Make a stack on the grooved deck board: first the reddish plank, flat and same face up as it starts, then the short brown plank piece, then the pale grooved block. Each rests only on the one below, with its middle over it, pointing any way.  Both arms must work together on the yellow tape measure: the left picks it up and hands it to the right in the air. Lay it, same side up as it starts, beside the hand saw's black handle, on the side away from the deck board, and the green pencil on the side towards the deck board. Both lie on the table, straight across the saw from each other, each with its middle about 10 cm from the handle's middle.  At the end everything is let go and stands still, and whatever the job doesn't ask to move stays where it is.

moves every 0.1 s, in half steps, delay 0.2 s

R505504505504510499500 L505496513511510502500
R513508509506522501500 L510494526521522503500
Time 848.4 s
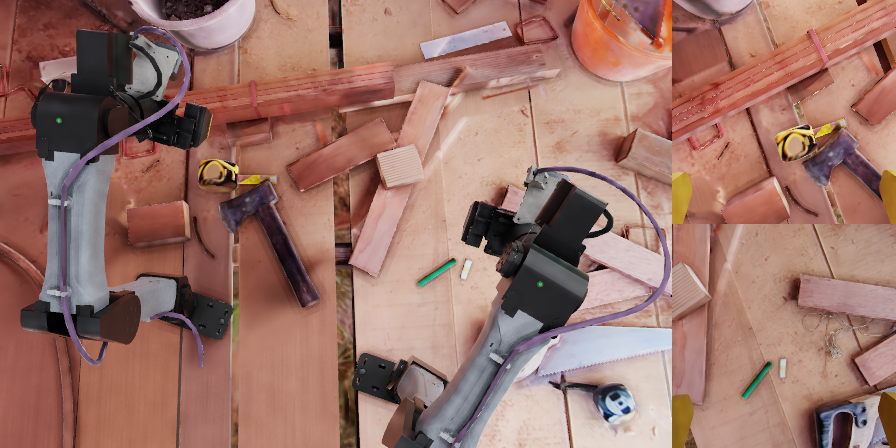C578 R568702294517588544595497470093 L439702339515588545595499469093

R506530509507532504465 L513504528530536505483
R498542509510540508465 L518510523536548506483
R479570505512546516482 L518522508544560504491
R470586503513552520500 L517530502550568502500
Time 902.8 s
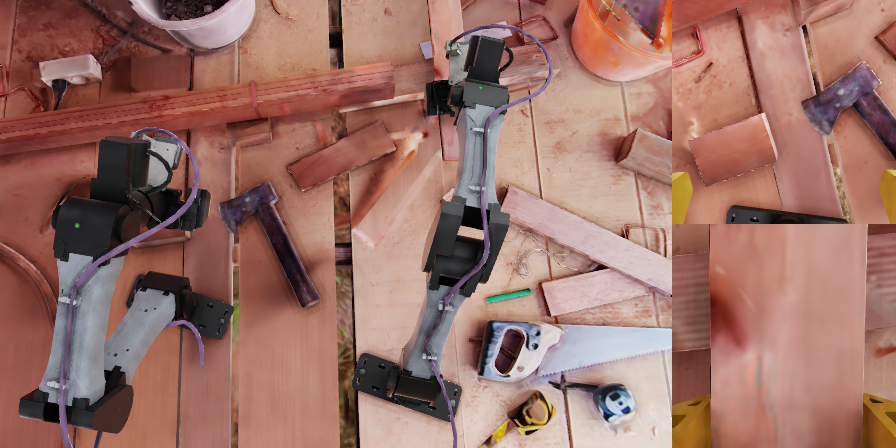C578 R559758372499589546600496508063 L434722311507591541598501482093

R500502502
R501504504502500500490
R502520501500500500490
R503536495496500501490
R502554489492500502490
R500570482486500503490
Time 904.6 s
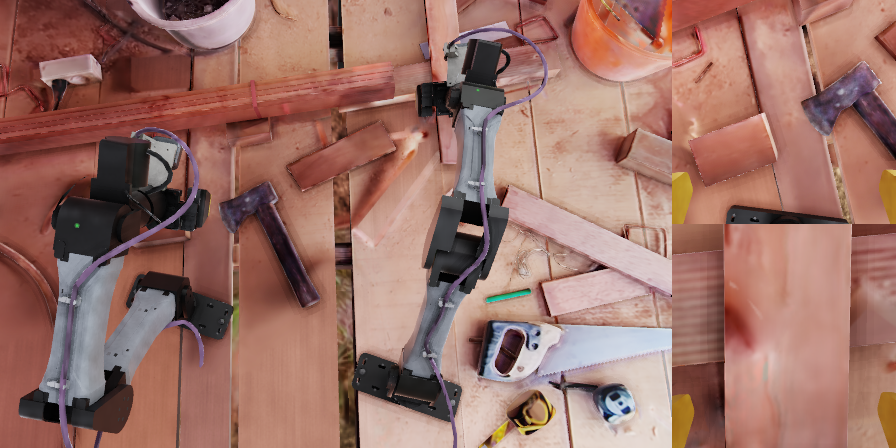C578 R559762374499588547600496508093 L434722311507591541598501482093

R501414487510502498500
R501392485512502497500
R503368485516508496500
R506356482518514496500
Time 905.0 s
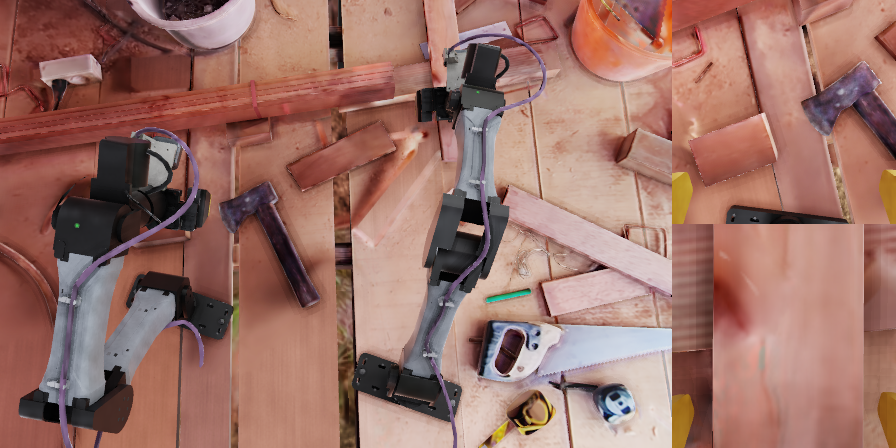C578 R559765372498590544600498508093 L434722311507591541598501482093

R501358479519524495500
R498366476520536497500
R478396458516550500500
R460420446515560503500
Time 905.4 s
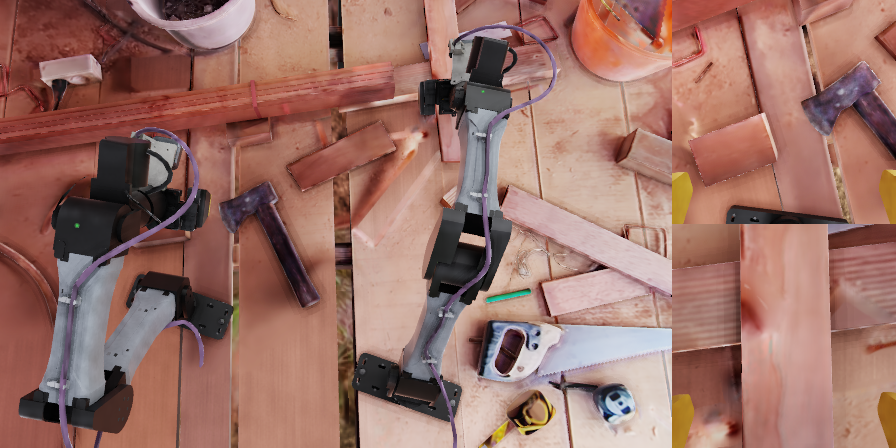C578 R559752370500587550600497504093 L434722311507591541598501482093

R426454429512568505500
R404470424512574505500
R393476423514580509500
R390476428521586509500
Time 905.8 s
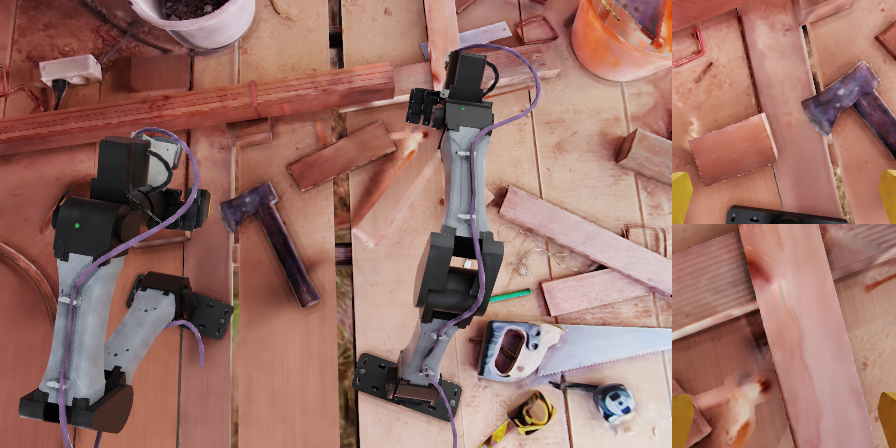C578 R551750359510588546598499480093 L434722311507591541598501482093

R385472439525590510500
R378472445526592512500
R372470454524590513500
R371478451517586510500
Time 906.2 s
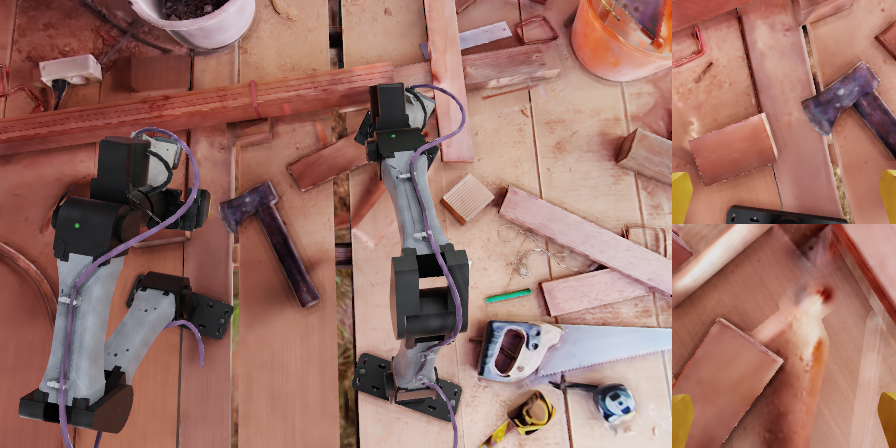C578 R529755346520590539586503449093 L434722311507591541598501482093

R379484459510576508500
R384490470507568502500
R412492476503556497500
R431486477502544493500
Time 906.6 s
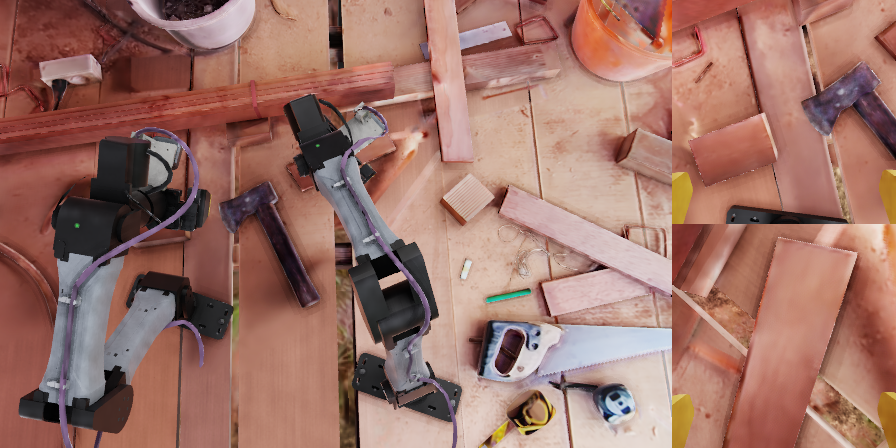C578 R504755342524590537565514425093 L434722311507591541598501482093

R466480477502532489500
R485476481501522487500
R504476483501516487500
R511476487501510487500
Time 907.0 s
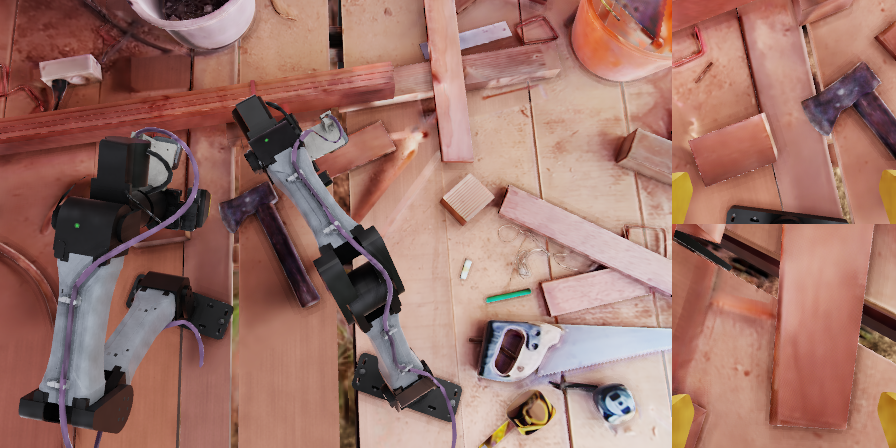C578 R490758340527591533551515415093 L434722311507591541598501482093

R511476487501506487500
R510476489503504487500
R508474492503504487500
R509474494503504487500
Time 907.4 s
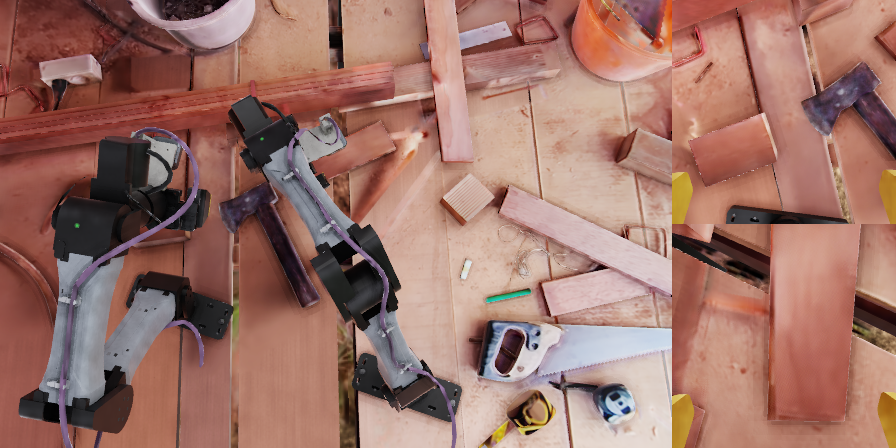C578 R489758340528591531548514413093 L434722311507591541598501482093

R507478494504502489500
R508488492500502492500
R508496492499500494500
R505498497
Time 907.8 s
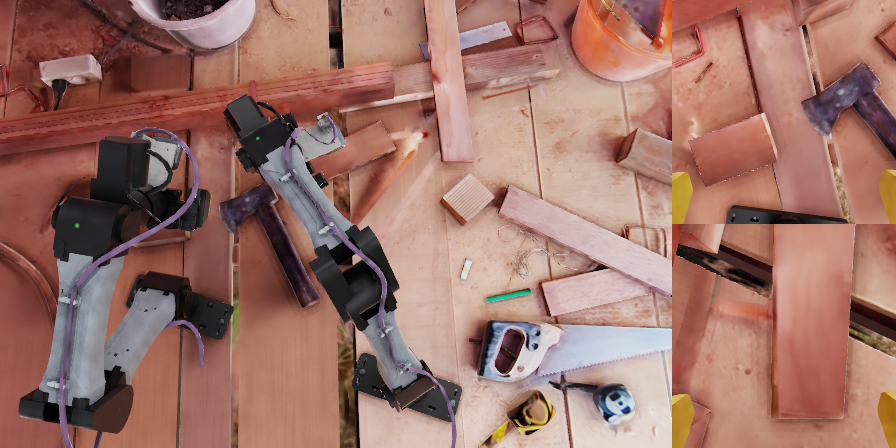C578 R490755339532589532547514413093 L434722311507591541598501482093

hold
hold
hold
hold
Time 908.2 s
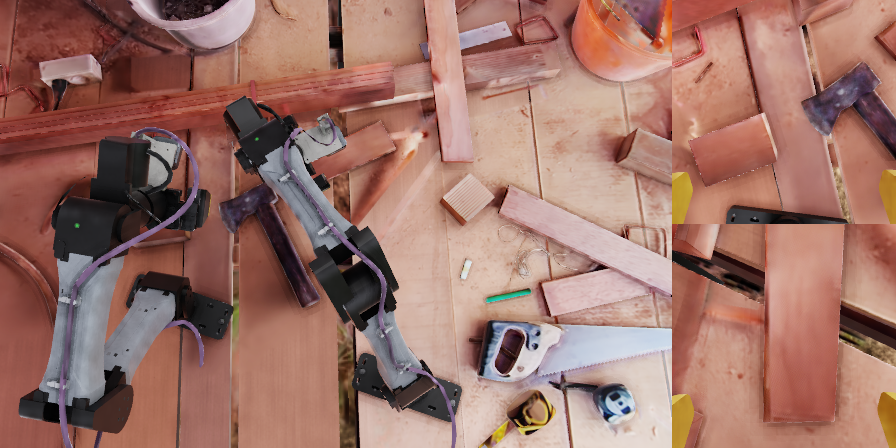C578 R491755339534589531547513413093 L434722311507591541598501482093

R500504500
R500510502500502500500
R504526501496504499492
R507540502493504498492
R513560503490506494495
R517570504488506493500
R518568506488506495500
R518564508490506494500
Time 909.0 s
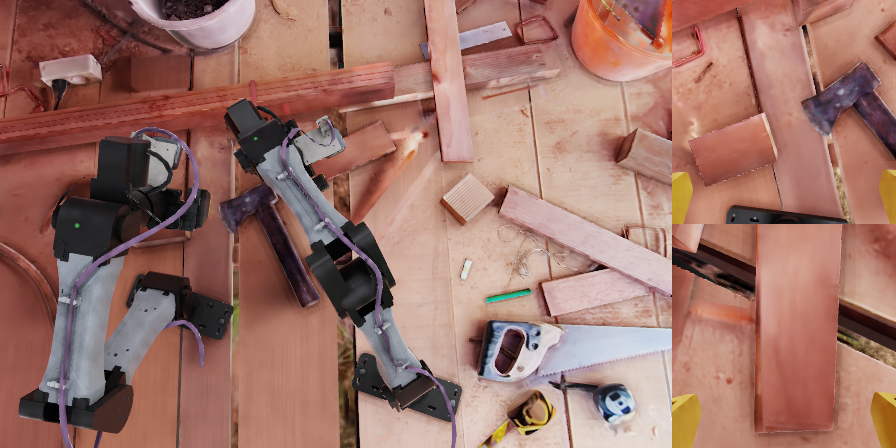C578 R491760338536589528547508412085 L434722311507591541598501482093

R517552510493506496500
R518544514495508497500
R514534517498508500500
R514526515500506500500
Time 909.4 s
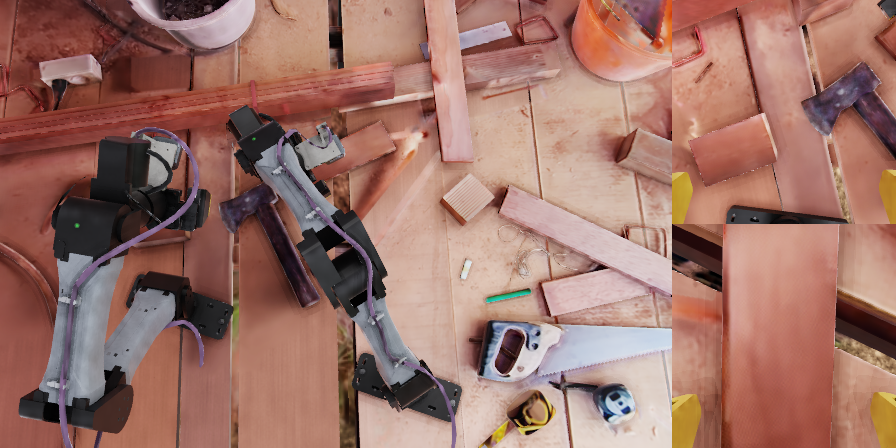C578 R492770337541589521547500412085 L434722311507591541598501482093

R511520514
R510516514
R510514514
R510512514
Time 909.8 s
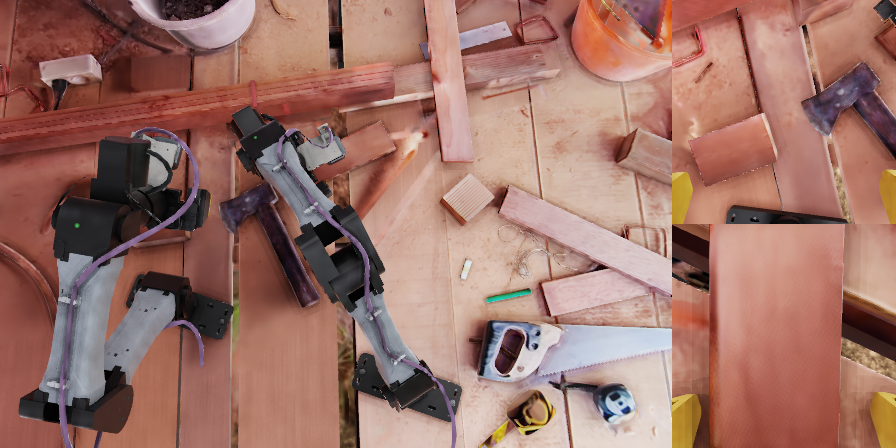C578 R493773337542589519546497411085 L434722311507591541598501482093

R510512514
R510512514
R510512514502506501460
R509510512500504502460
R505510505500504500460
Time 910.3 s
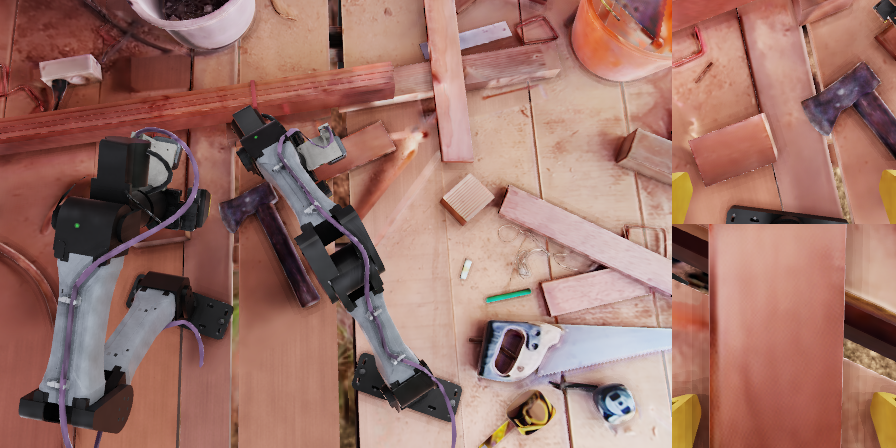C578 R493773338542589519545498411076 L434722311507591541598501482093

R503510503498502500460
R505510503498502500460
R503510503498502500460
R504510501
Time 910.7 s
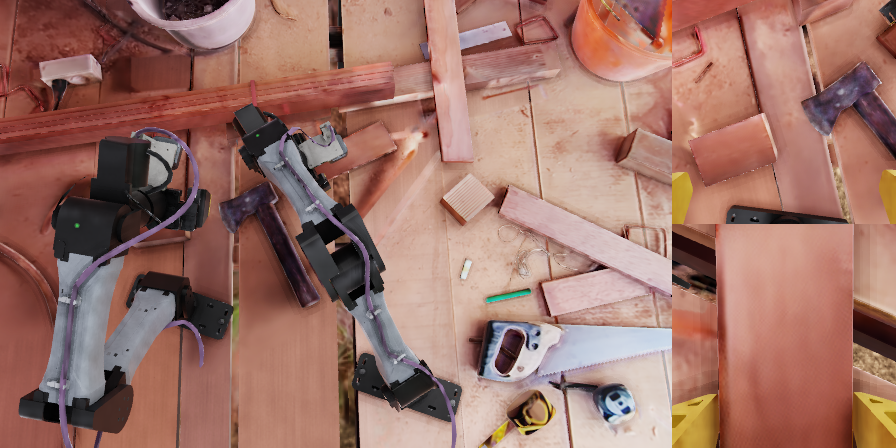C578 R494773339542589519545499411063 L434722311507591541598501482093

R504510501
R504510499
R504508499
R504508499
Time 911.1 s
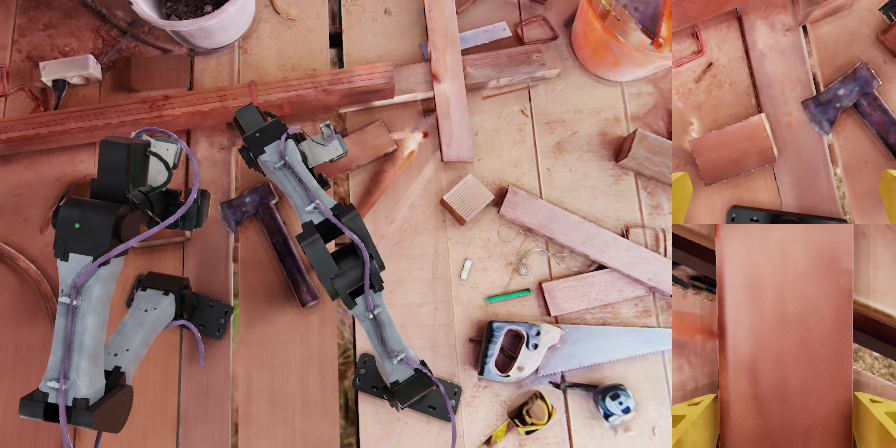C578 R494773339542589519544499410063 L434722311507591541598501482093

R502508500
R502508500
R502508500
R501474506507502504490
R500438510516502508490
R502412510523504509490
R504386509529504510490
R501354504533500509490
R496330501537496508490
R497318505541488509490
R503320503541482507490
